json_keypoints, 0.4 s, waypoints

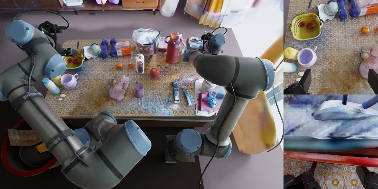R 676 -494 106, 47 -1 -88, -1 -100 0, 63. L 375 337 418, 49 0 -87, -2 -100 -2, 88. Camera -183 -45 1019, 49 0 -87, 0 -100 0
{"right": {"points": [619.1, -493.2, 211.4, 676.1, -452.1, 105.6, 675.5, -535.6, 105.8]}, "left": {"points": [316.3, 337.0, 522.7, 374.2, 283.8, 417.3, 376.2, 391.2, 418.9]}}

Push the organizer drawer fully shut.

{"right": {"points": [624.9, -493.3, 211.6, 682.2, -452.4, 105.9, 681.4, -535.7, 106.0]}, "left": {"points": [316.4, 337.0, 522.7, 374.2, 283.7, 417.3, 376.2, 391.3, 418.9]}}
